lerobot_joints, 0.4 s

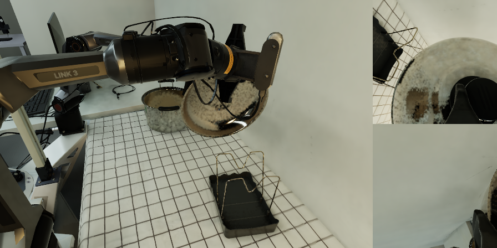R joints -2 92 -90 58 43 22, 473 -200 382, 78 53 -33, -24 -24 -94, 6. L joints -35 115 -108 -47 27 -47, 450 -115 302, 51 -78 -36, 33 -21 92, 36. Camera 200 -592 534, 28 79 -54, 94 -33 0
{"right_j1.pos": -2.3, "right_j2.pos": 91.7, "right_j3.pos": -89.7, "right_j4.pos": 58.3, "right_j5.pos": 42.6, "right_j6.pos": 22.2, "right_grip.pos": 6, "left_j1.pos": -35.0, "left_j2.pos": 115.4, "left_j3.pos": -108.1, "left_j4.pos": -46.9, "left_j5.pos": 26.6, "left_j6.pos": -47.4, "left_grip.pos": 36}

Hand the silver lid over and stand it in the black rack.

{"right_j1.pos": -2.4, "right_j2.pos": 91.7, "right_j3.pos": -90.2, "right_j4.pos": 57.4, "right_j5.pos": 43.0, "right_j6.pos": 21.6, "right_grip.pos": 0, "left_j1.pos": -35.1, "left_j2.pos": 115.4, "left_j3.pos": -108.2, "left_j4.pos": -47.1, "left_j5.pos": 26.6, "left_j6.pos": -48.6, "left_grip.pos": 70}
